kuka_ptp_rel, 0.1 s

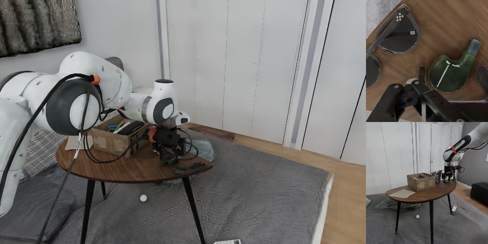R joints -6 32 3 -93 -2 128 -4, 704 -39 15, 8 0 -100, -6 100 0, 71. Camera -92 -462 584, 83 38 -40, 41 -91 -1

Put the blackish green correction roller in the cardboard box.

PTP_REL {A1 -0.05, A2 -0.10, A3 0.07, A4 -0.25, A5 -0.04, A6 0.33, A7 0.11}
GRIP(30.6)
